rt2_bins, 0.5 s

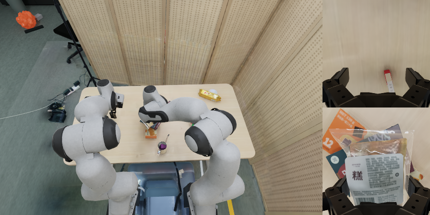R 475 97 128, -5 2 -100, -78 -62 2, 79. L 508 352 153, 0 0 -100, -100 -1 0, 85. Camera -91 18 1186, 53 0 -85, 2 -100 1

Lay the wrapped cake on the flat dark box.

0 130 133 128 128 128 128 16 128 128 128 128 128 128 0
